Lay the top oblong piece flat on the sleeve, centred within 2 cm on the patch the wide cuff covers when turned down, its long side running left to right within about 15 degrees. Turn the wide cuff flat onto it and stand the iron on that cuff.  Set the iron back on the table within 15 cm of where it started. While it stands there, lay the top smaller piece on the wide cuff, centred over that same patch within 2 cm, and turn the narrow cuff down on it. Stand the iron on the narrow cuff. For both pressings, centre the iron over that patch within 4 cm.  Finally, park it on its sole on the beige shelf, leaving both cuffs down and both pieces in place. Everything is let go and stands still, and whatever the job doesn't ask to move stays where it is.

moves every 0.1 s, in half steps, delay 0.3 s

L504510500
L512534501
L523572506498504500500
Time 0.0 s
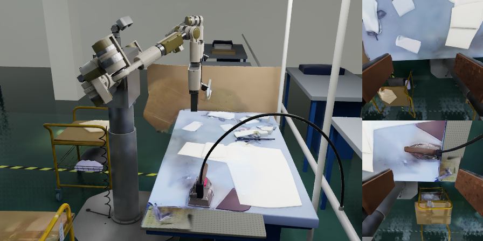C521 R516619604501600500493500400084 L527619788500600502486502401084

L527608510498508502500
L525638512498508502500
L518660516498510502500
L506674522500514502500
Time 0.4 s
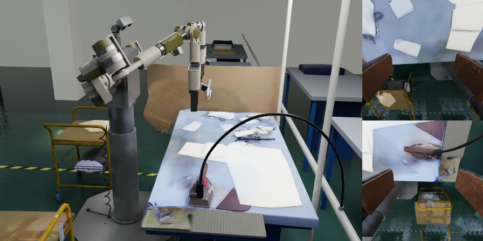C521 R516619604501600500493500400084 L531631789500600501485501401084

L488680525502516502500
L472676527502518502500
L458666526500520502500
L446648523500520502500
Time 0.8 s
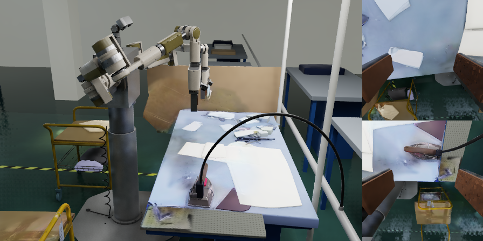C521 R516619604501600500493500400084 L535666793501600500476500403084

L440626522500518502500
L443598517500516502500
L453570510500514502500
L472536505500510500500
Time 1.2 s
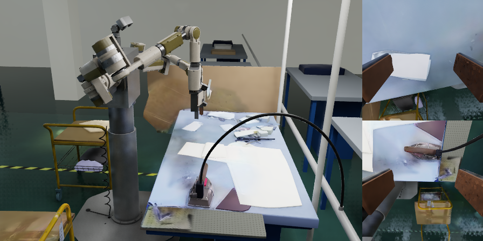C521 R516619604501600500493500400084 L525703799500600500461500408084

L488510501
hold
L502496498
L502496498
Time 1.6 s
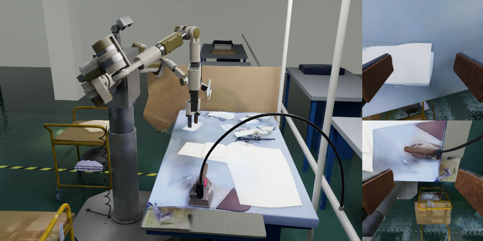C521 R516619604501600500493500400084 L519714800499600500455500411084

L502496498
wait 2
L494514497
L483538490
L479542490
L487522495
L498504498
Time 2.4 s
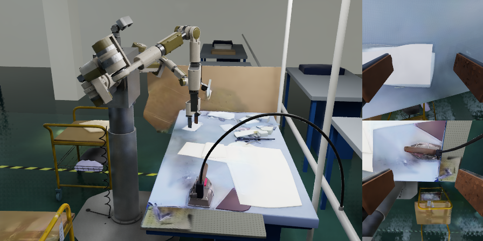C521 R516619604501600500493500400084 L518717800500600500455500411084

hold
hold
hold
L500502500502502500460
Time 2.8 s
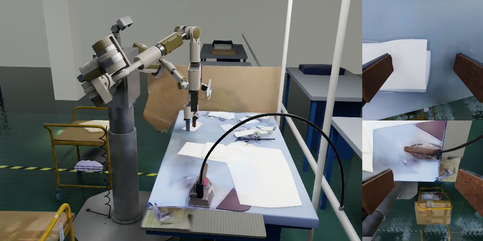C521 R516619604501600500493500400084 L516720799500600500454500411084

L500504500502502500460
L500502500500502500464
L500502500500502500479
L500504500500500500492
L500506500
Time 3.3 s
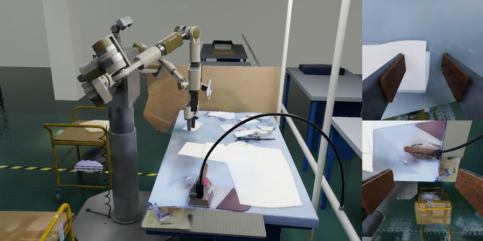C521 R516619604501600500493500400084 L516720799500600500453500412035

L500506502
L500506502
L500504500
hold
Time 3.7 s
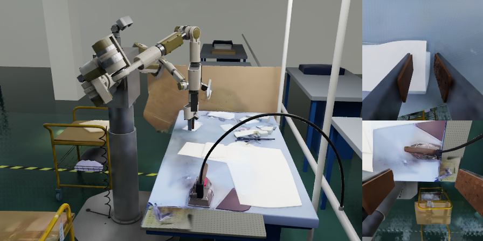C521 R516619604501600500493500400084 L516721799500600500453500411028

L500504500
L500506500
L498504500
L500504500
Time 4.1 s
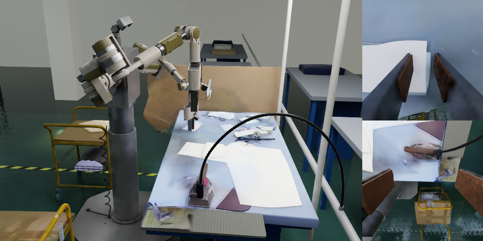C521 R516619604501600500493500400084 L516722799500600500453500411027

L500506500
L500506500
L500500500
L500500500
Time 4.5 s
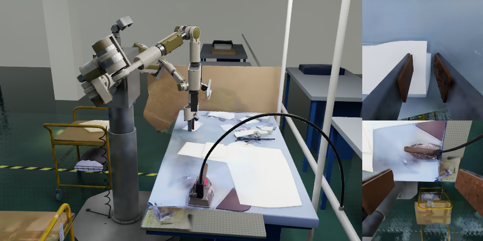C521 R516619604501600500493500400084 L516722799500600500453500412027

L500500500
L500496500
L498496500
hold
L500500500500500500472
L500500500500500500472
L500500502500500500492
L500500500500500500492
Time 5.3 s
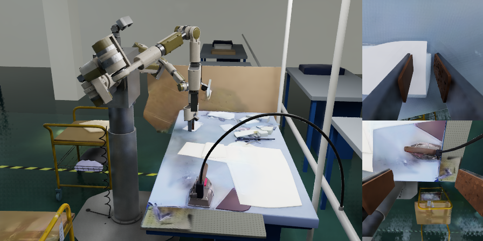C521 R516619604501600500493500400084 L516722799500600501453501412018

L500500500500500500492
L512464499
L524428496
L524416482
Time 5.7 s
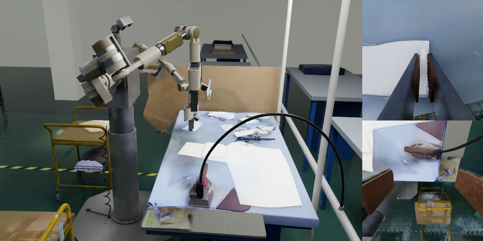C521 R516619604501600500493500400084 L516722799500600500453500412008

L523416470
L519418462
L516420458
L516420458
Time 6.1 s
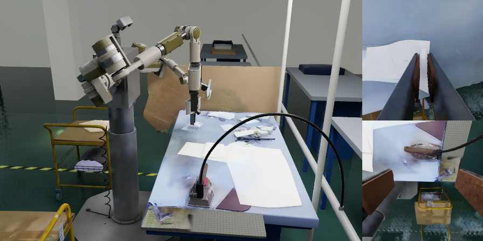C521 R516619604501600500493500400084 L519709797499600500454500411008

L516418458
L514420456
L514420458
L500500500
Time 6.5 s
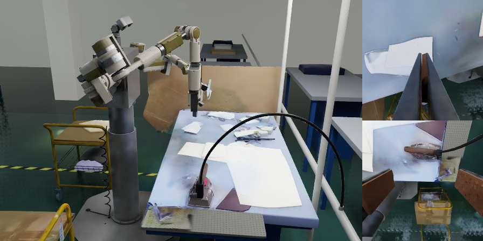C521 R516619604501600500493500400084 L522690787499600500454500411000

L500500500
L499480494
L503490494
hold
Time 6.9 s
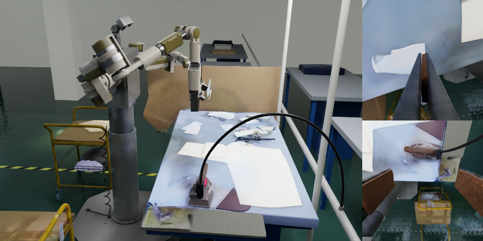C521 R516619604501600500493500400084 L523682784499600500454500411000

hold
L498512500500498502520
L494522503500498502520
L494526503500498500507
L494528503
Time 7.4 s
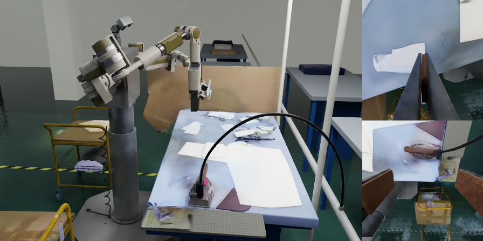C521 R516619604501600500493500400084 L524681782500600500454500411011

L492528503
L494528503500498500500
L494528503
L494518503
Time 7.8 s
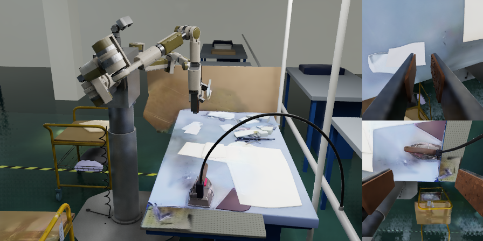C521 R516619604501600500493500400084 L523687783499600500454500411019

L494516501500498500519
L494524501500496500519
L494528503500498498505
L494528503
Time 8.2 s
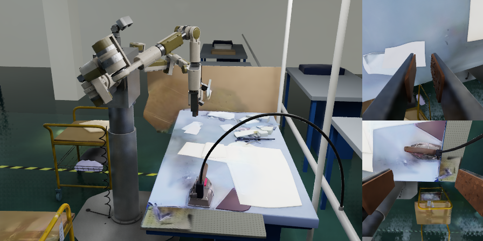C521 R516619604501600500493500400084 L522692783499600500456500410033

L492526503500498500500
L492526503
L494524503
L496518502500498500500
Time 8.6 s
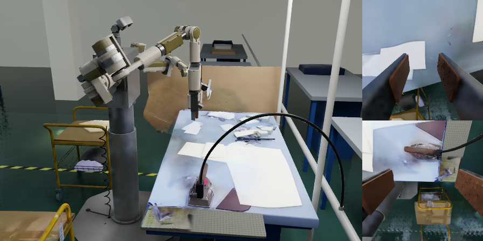C521 R516619604501600500493500400084 L521698783499600500457500410038

L496516502500498500520
L496518500500498500520
L496518500500498500505
L496516502
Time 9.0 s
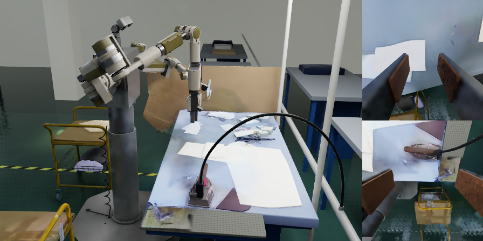C521 R516619604501600500493500400084 L520702784500600500458500409053

L496514502
L498512500
L498512500
L496510500500498500500
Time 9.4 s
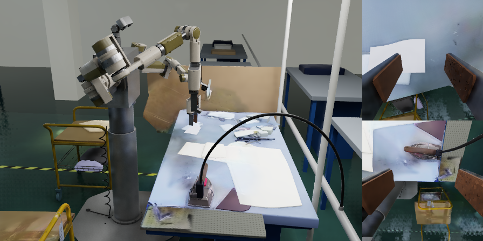C521 R516619604501600500493500400084 L519705784500600500458500409058

L496508500
L498508502
L500508502
L498506500
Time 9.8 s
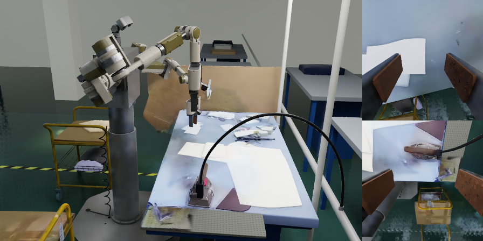C521 R516619604501600500493500400084 L519707784500600500459500409058

L498506500
L498506500
L500506500
L500506500
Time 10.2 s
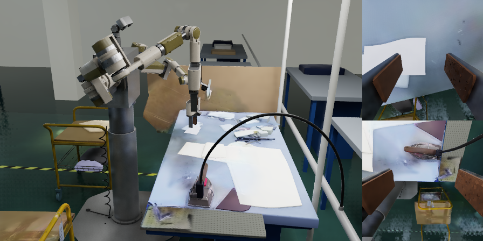C521 R516619604501600500493500400084 L518709784500600500459500409058

L498504500
L498504500
L500504500500498500500
L500504500
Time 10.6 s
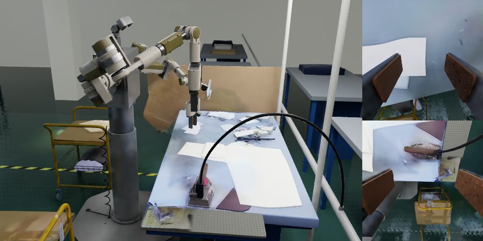C521 R516619604501600500493500400084 L518710785500600500459500409058

L498504500
L498506500
L500506500
L498504500
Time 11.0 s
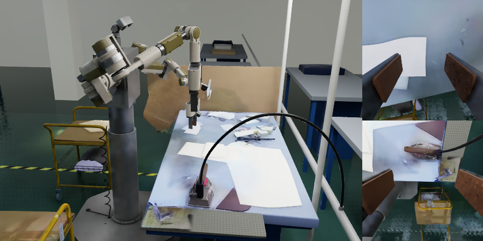C521 R516619604501600500493500400084 L518711785500600500460500408058

hold
hold
hold
hold
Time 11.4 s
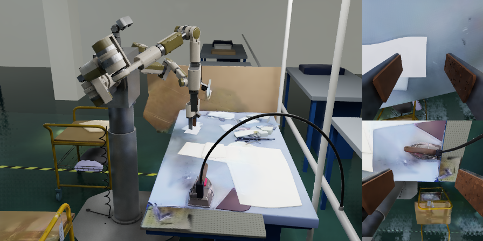C521 R516619604501600500493500400084 L518712785500600500460500408058

L494518501
L482552502
L476556502
L482530504
L494508501
L500500500
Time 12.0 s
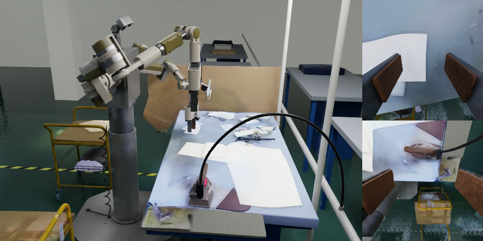C521 R516619604501600500493500400084 L515720785500600500460500408058

hold
hold
L500502500500500498469
L500504500500500498469
L500504500500500500489
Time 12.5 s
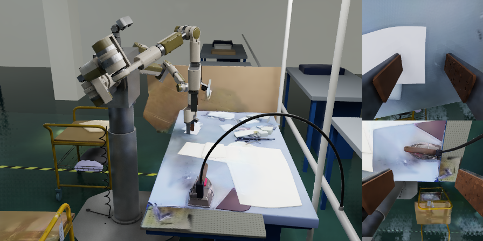C521 R516619604501600500493500400084 L514721786500600500460500408058

L500502500
L500504500
L500504500
L500504500
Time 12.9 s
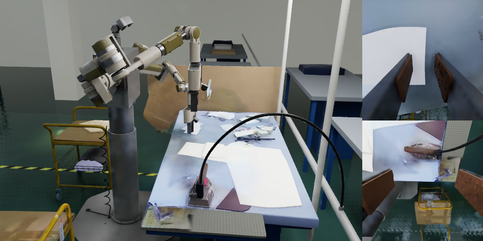C521 R516619604501600500493500400084 L515721785500600500460500408029

L500506500
L500506498
hold
L500502500
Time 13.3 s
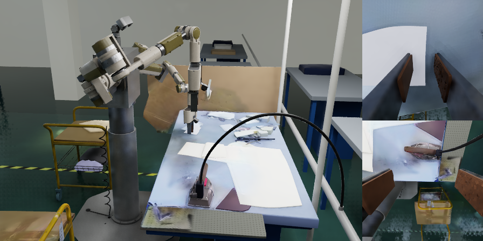C521 R516619604501600500493500400084 L514722786500600500461500408028

L500504500
L500504500
L500500500
hold
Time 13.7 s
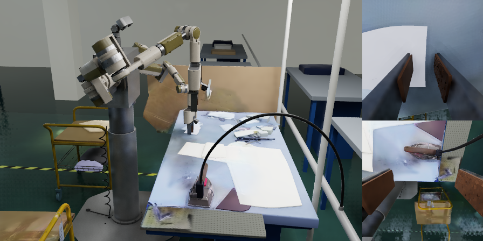C521 R516619604501600500493500400084 L514723786500600500461500408028

hold
hold
L500500500500500500472
L500500500500500500472
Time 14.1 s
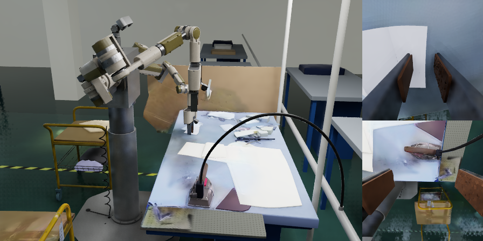C521 R516619604501600500493500400084 L514723786500600500461501408028

L500500500500500500492
L500500500500500500492
L500500500500500500492
L512464497
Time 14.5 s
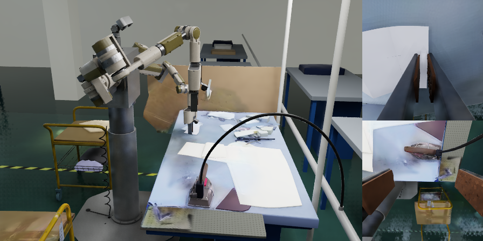C521 R516619604501600500493500400084 L515723785501600500461500408008

L524426496
L522416482
L517416470
L515416462
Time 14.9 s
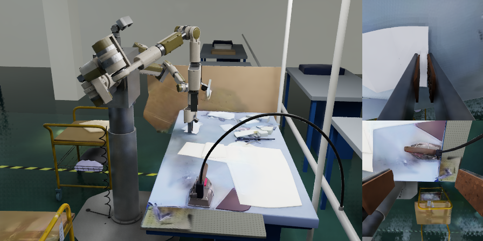C521 R516619604501600500493500400084 L515718785499600501461500408008

L510418459
L510418457
L510418457
L510418457
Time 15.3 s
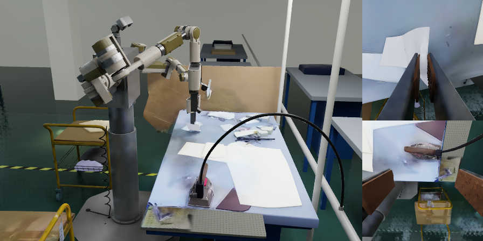C521 R516619604501600500493500400084 L519701779499600501461500408008

L508416457
L506452475
L505488493
hold
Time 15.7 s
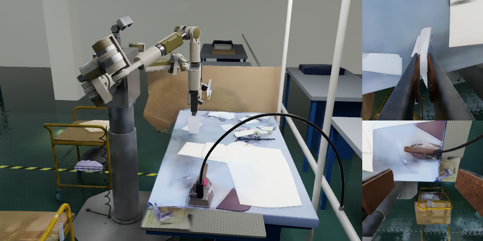C521 R516619604501600500493500400084 L520681769500600500461500408008

hold
hold
hold
hold
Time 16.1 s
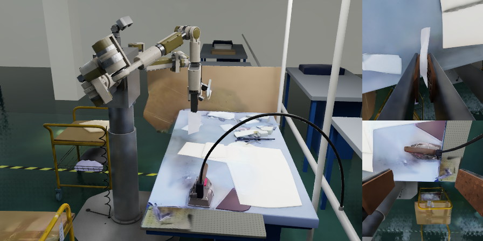C521 R516619604501600500493500400084 L521679767501600500460500408008

hold
hold
hold
hold
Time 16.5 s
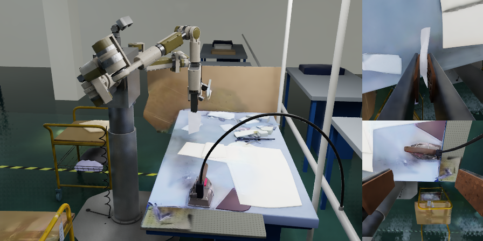C521 R516619604501600500493500400084 L521679767501600500460500408008

hold
hold
hold
L501500488500496500492
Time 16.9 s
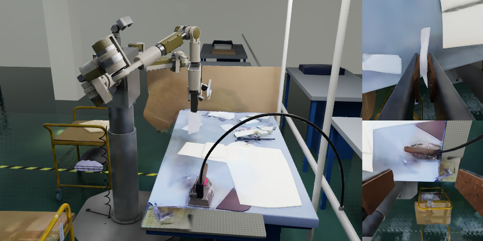C521 R516619604501600500493500400084 L521679767501600500460500408008

L502500458500488500492
L503500421500480500492
L498498396500474500492
L489498387500474500492
L485500401500478500492
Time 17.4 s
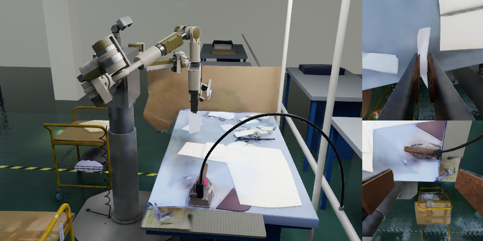C521 R516619604501600500493500400084 L522679759500600500470500405008

L488500437500488500492
L494500476
L498500496
hold
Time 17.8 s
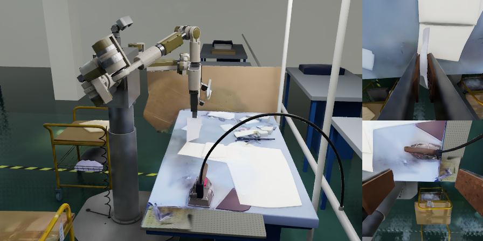C521 R516619604501600500493500400084 L519679739500600500486500401008

hold
hold
hold
hold
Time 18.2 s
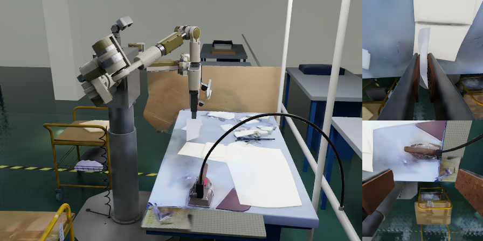C521 R516619604501600500493500400084 L519679739500600500486500401008

hold
hold
hold
hold
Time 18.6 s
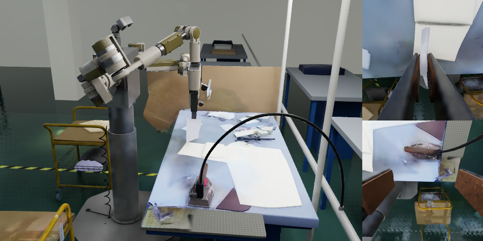C521 R516619604501600500493500400084 L519679739500600500486500401008

hold
hold
L507516485
L517562446
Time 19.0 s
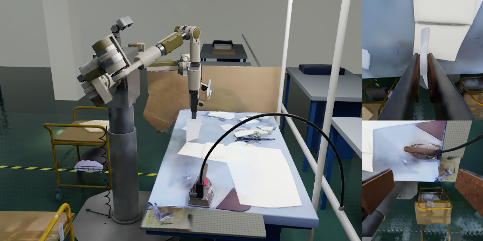C521 R516619604501600500493500400084 L519679739500600500486500401008

L517618402
L498656374
L474660372
L455638388
L461588427
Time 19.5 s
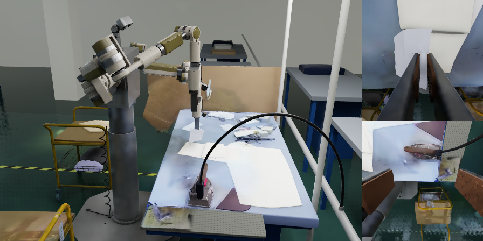C521 R516619604501600500493500400084 L523700722501600500488501401008

L477534470
L491506493
hold
hold
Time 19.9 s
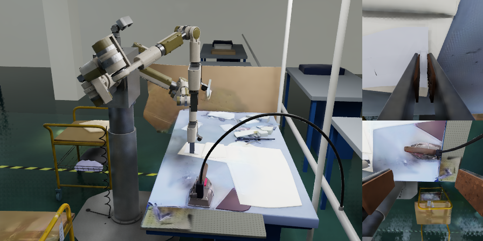C521 R516619604501600500493500400084 L516720705500600500486500401008

hold
L500500500500500500517
L500500500500500500517
L500500500500500500507
hold
